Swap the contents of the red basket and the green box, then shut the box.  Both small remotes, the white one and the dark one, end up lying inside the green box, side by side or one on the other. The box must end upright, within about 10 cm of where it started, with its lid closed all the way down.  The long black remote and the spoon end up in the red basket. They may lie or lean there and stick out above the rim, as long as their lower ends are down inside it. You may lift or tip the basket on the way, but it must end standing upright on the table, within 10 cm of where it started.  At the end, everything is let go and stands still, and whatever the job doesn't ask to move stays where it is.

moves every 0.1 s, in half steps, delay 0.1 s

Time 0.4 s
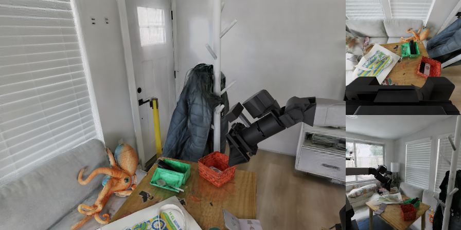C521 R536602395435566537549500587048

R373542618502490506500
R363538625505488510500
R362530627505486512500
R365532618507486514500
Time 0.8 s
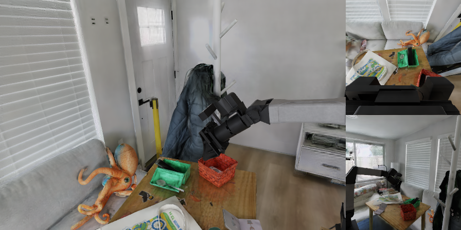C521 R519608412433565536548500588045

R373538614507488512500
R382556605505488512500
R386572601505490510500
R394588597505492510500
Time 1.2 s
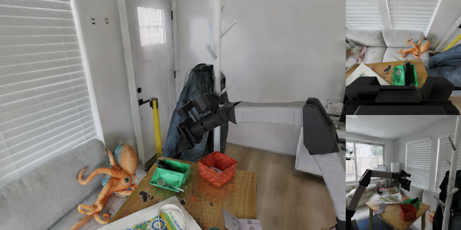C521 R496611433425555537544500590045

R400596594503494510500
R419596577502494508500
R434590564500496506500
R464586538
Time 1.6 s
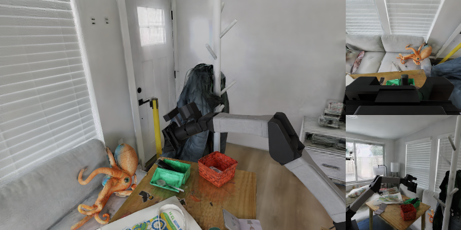C521 R481621446422549538544500590045

R479582521
R495572508496496496500
R498566506496496496500
R502574504494496492500
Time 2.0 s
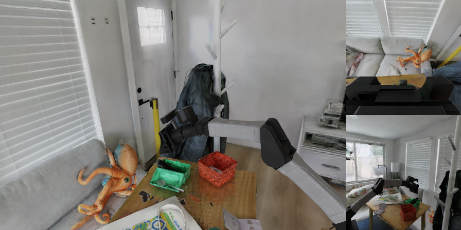C521 R478621449420545539543499590045

R506580500491496491500
R508580500491498489500
R508580500489498489500
R508572500491498489500
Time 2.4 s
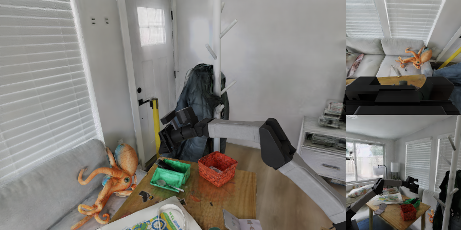C521 R478624449420545538543499590045

R506556500494498492500
R506536500496498494500
R500510498
R496490500
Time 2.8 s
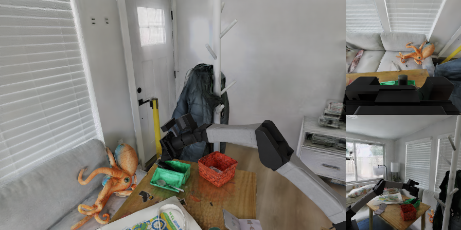C521 R479633449422551536542501591045

R496484500
R496484500
R496484500
R496484500
R498484500
R496484500
R498486500
R498488500
R500494500
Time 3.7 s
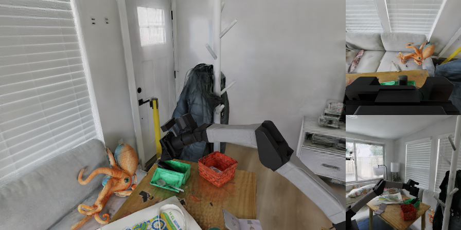C521 R479632449421550536542501591045

R500494500
R500494498
R500494498
R500496500
R500496498
R488512505
R479530511500500504500
R475548514
R481578509494500500500
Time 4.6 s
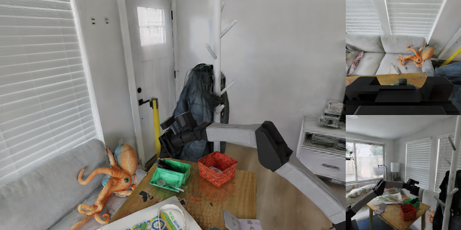C521 R477629451420546537542499591045

R491588509494502496500
R499576512496504494500
R505556512500506496500
R509544513504510496500
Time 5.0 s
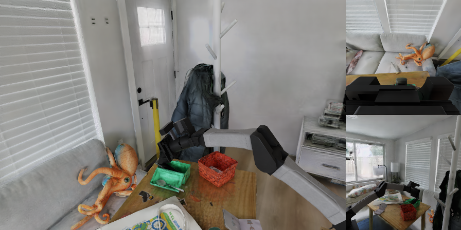C521 R476637452420548537542500591045

R513550509504510496500
R518560503502510494500
R518544503502508494500
R514518507502508496500
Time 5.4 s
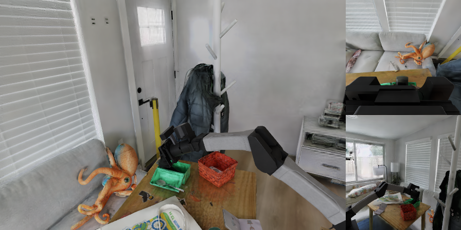C521 R477645452421549538543500590045

R511498509504506500500
R510498505504506498500
R508498505504506498500
R508500504502506498500
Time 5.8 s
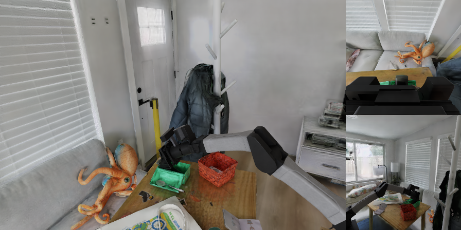C521 R477645452422549539544499590045

R510498503502504498479
R508498502500504498479
R506496502500502498488
R504496500500502498489
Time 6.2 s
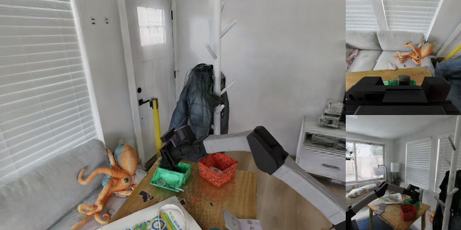C521 R478645453422548540545498589035

R504496500500502498490
R504496498500500500490
R504496498
R502496498
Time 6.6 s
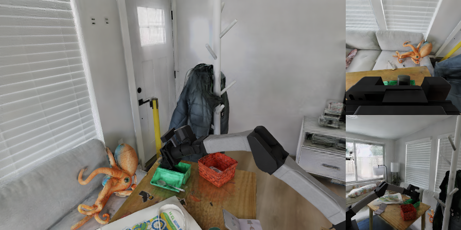C521 R478645453423549541546497589035

R498496498
R498496498
R498496498
R496496498
R498496498
R498496500
R498496500
R498496498
R498496500
hold
hold
R498496500
R498496498
R498496498
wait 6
R500458500500498502490
R502418498498496504490
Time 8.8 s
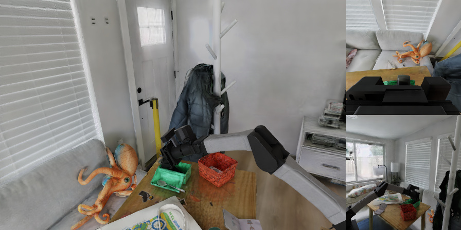C521 R478645453423549541546497589035

R504386496498496506490
R502360498501496510490
R517362483500496508490
R534382464496498504490
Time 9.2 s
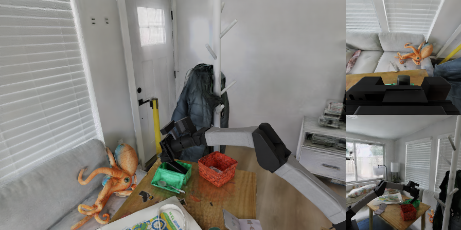C521 R478630451421547539543499590035

R556408434491500491490
R571434411485500481490
R578474395476504463490
R581504385469506448490
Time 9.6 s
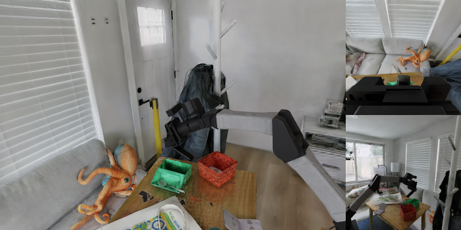C521 R488609441421549537542499591035

R584552375462508434490
R596584372459512426490
R615610383466516438490
R630614396477520455490
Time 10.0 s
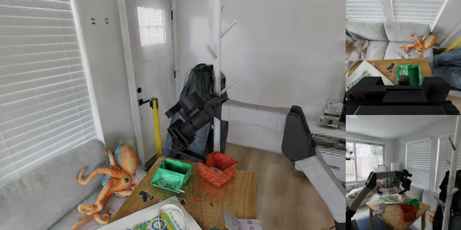C521 R497615422437573527541502591035

R619610421488520473490
R577586455502518494490
R516592499511516511490
R483614517513512515490
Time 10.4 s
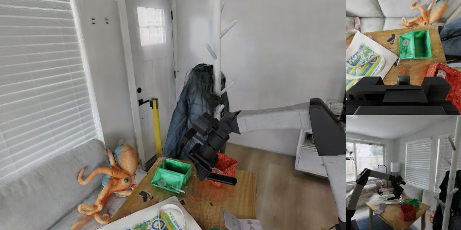C521 R520633406452585522546503589035

R467618524511510513490
R464612526511508511490
R462596526508508507490
R469596522506508504490
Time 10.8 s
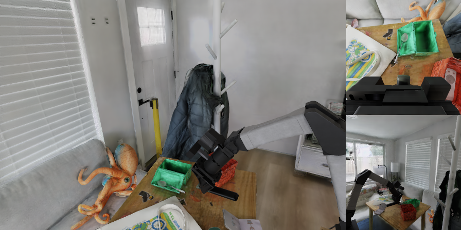C521 R519644407448582526547502588035

R481584515502508500490
R489574509500508498490
R491558509500508496490
R492550506500506494490
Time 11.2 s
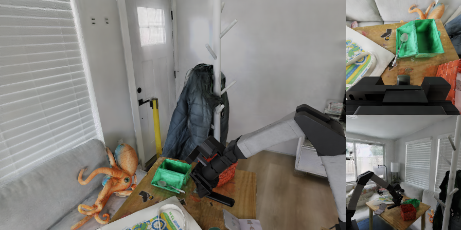C521 R517650408446579528547502588035

R496550506498506492490
R498552504498506492490
R498552504498506492490
R498552502498506492490
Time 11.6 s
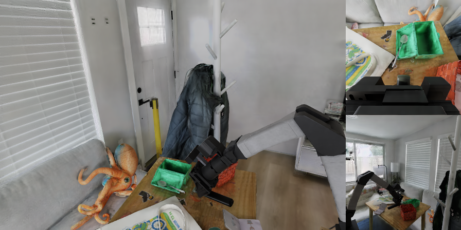C521 R516650409445578528547501588035

R500552502497506490490
R502548500495506490490
R502536500496506492490
R500514502
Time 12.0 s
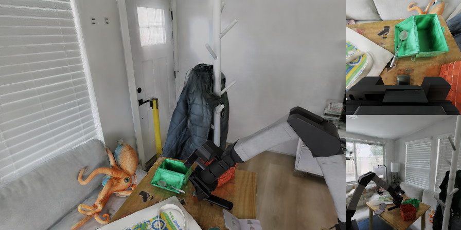C521 R516655409448580528549501587035

R500500500500500500490
hold
hold
hold
R500500500500500500514
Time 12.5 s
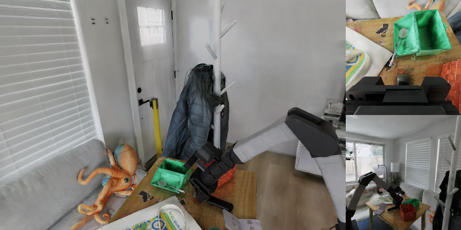C521 R516656409449581528549501587035

R500500500500500500513
R500500500500500500510
hold
R502424500
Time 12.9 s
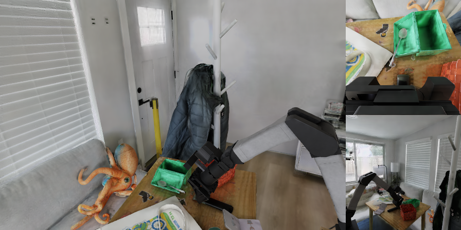C521 R516656409449581529549501587046

R502346498
R500304500
R502282498
R520320501498502502496
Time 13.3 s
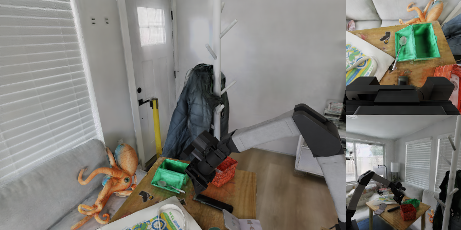C521 R512636411447579530549501587046

R544378499492506493500
R572460530477518485500
R592512560465528484500
R600526596459538484500
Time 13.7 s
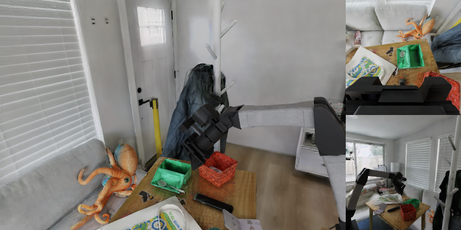C521 R515620417447579532554502584041

R595528606455540487500
R582518591453536491500
R573506572454532495500
R552520535462520498500
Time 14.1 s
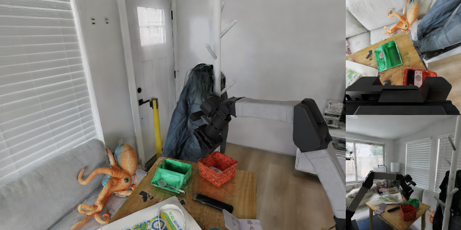C521 R527623440458585531573512567041

R541542508468512498500
R527560476472504496500
R512568469478500495500
R506558472482498497500
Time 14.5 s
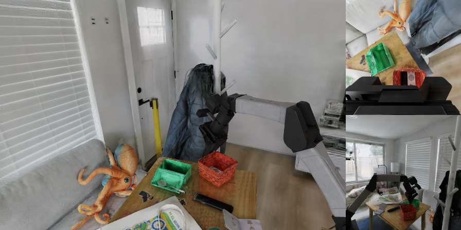C521 R533628444461588526578516561041

R499534484488498501500
R492508495494498506500
R490502497496500506500
R492502495494500506500
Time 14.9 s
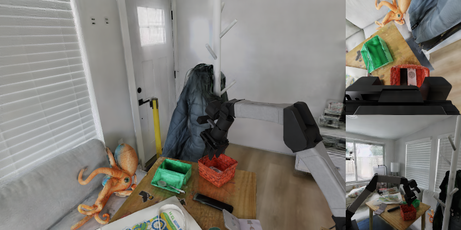C521 R534632443463590524578517560041

R494504492494498504500
R496504492494498504500
R500504496
R502504498
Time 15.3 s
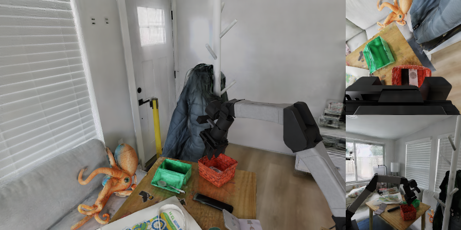C521 R533631442460589522577520561041

R502506498
R502506498
R502506500
R502504500
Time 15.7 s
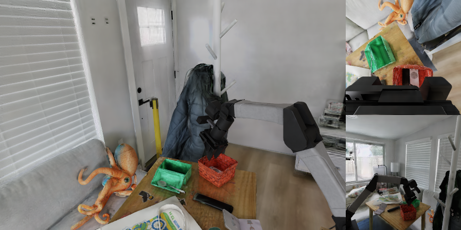C521 R533632441460589521577521561041

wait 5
R502542506502498496500
R504582508504494494500
R506600508504494494500
R501592514506494496500
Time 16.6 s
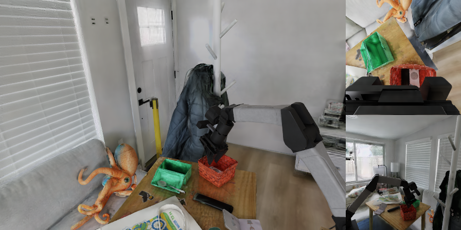C521 R534643439462591517577520560041

R495562520512496499500
R491538525516496503500
R495520522516496503500
R497522522514498503500
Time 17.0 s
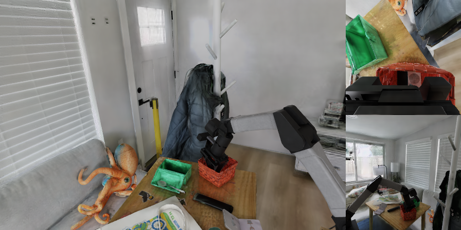C521 R534651439463591517577520561041

R499524518512498501500
R499528516510496499500
R501528514510496499500
R503528514508498498500
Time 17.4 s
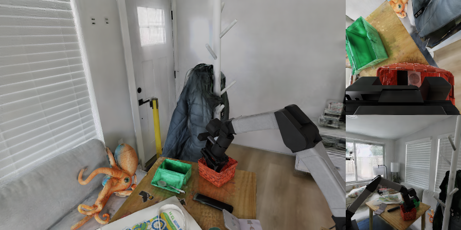C521 R534651439461590519577520561041

R507528510508498498500
R508528505508496498500
R510528503506496498500
R512528499506496496500
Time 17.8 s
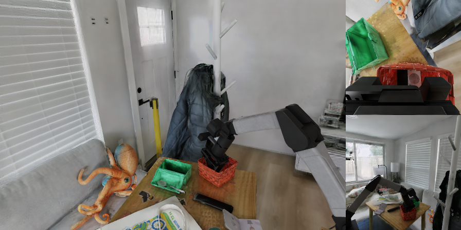C521 R534651439460589520576520561041

R514528497504496494500
R514528495504496494500
R516528495502496492508
R516528495502496492508
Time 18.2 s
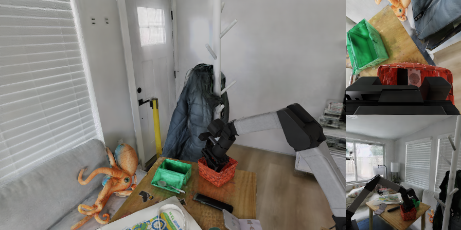C521 R534651439459588522576520562042

R516528497500498492507
R516530497499498490506
R516530497499498490506
R516528497499498490505
R518530497499498490514
R518530497499498490514
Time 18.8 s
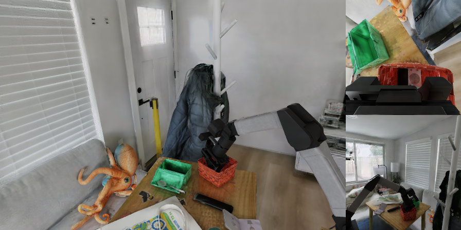C521 R534651439458588522576521562044

R516528497499498490513
R518532495499498490507
R518532493499498488505
R518532493499498488500
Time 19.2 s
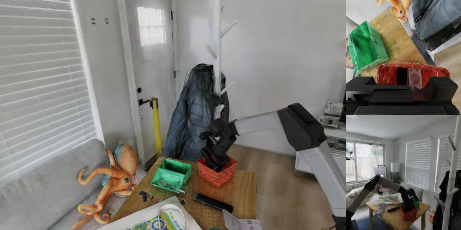C521 R534651440457588522576521562053

R518532493499498488500
R518532495499498488500
R518532493499498488500
R518532493499498488500
R518532493499498488500
R519506491499498488500
R521482489499498488500
R520458493499498488492
R518434495499498488492
R523448517513498475493
R527468540528498466506
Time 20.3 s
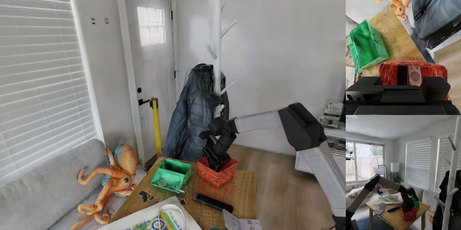C521 R535648439460589521576520561042

R535488552535498454500
R541500552535498446500
R537498542527498454500
R532486530522498467500
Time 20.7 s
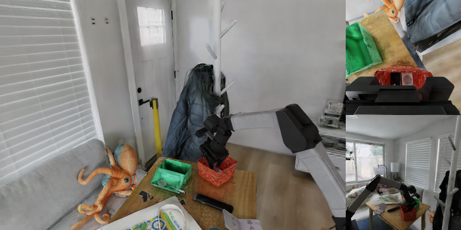C521 R537648447476591534577496563045

R527476520515498477500
R519472515511498485500
R513474509507496490500
R508476507505496492500
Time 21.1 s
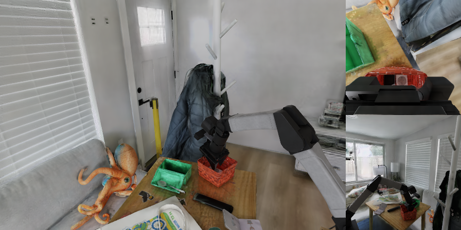C521 R540649448482591538577489563045

R508476505505496492500
R504480506506498494500
R504488502
R502494498
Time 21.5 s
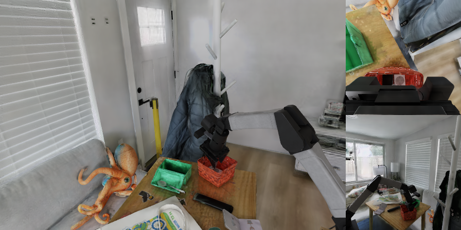C521 R540646450484590540576486563045

R500496496
R498494498
R496494500
R498494502
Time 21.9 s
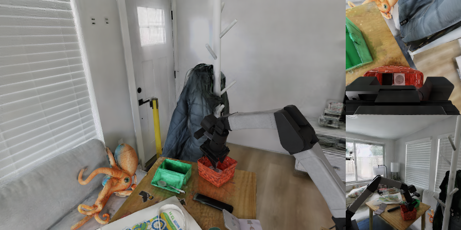C521 R541646449485591540575484564045

R498496502
R498496502
R498496502
R498496502
R498496502
R498496502
R498496502
R498496502
R498496502
R498496502
R498496502
R498496502
R498496502
R492510500498494504500
R484526499496488506500
R486536499496488506500
R488548499498490504500
R496558494496494500500
R501564490494496498500
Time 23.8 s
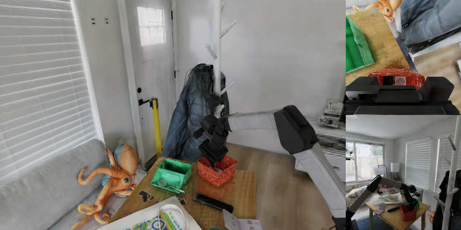C521 R539648450481589541574485566045

R500560492494496498500
R500562492494496498500
R501564490492496498500
R503570488492496496500
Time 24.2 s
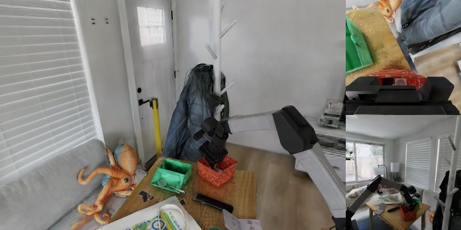C521 R539649451480589542574485565045

R505566486490496497500
R505562486490496495500
R505556486490496495500
R507554486490496495500
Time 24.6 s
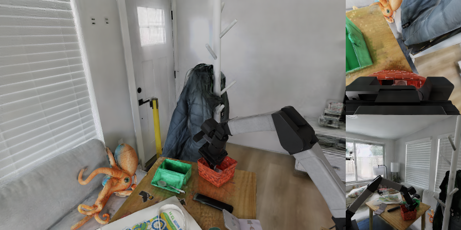C521 R538651451480588542574485565045

R507552486490496495500
R507552486490496495500
R507548486492496495500
R509536487494498496500
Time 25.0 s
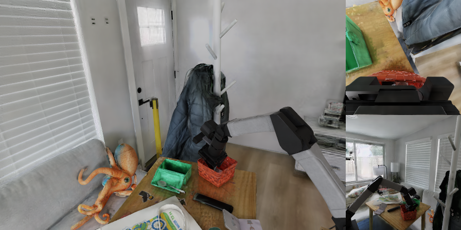C521 R538654450480589540573486566045

R505520492
R505520492
R505520492496500498481
R506520494496500498481
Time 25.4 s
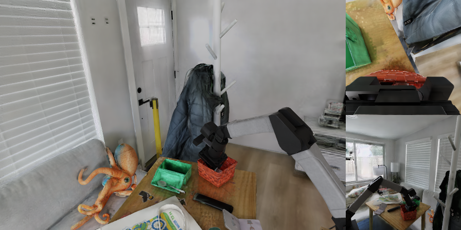C521 R538655450479590540573487567041

R510518495498500496490
R510518495498500494491
R510518495498500494491
R510518495498502494491
R510518495
R510518495
R510518495
R512518497
R512518497
R510518495
R510518495
R510518495
R509456489
R509394483
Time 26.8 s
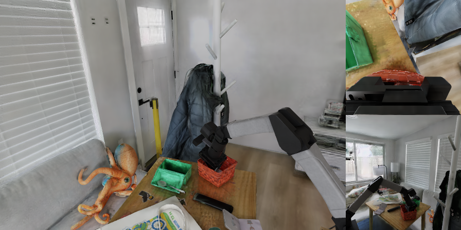C521 R538655449479590539573488568036

R509366481
R503350488
R507360486
R513374479
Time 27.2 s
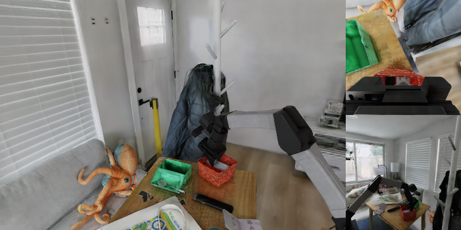C521 R537642450479590538572488568036

R515400479
R515426479
R505422486495504510490
R494404492491508525490
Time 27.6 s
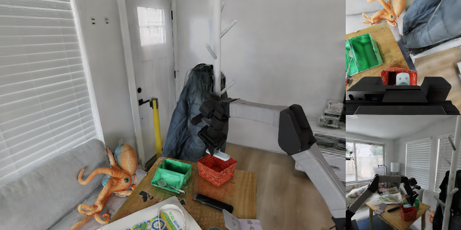C521 R537629449479590538572488568036

R448408495500496536490
R411430487507484542490
R382470475510470537490
R354478475518462539490
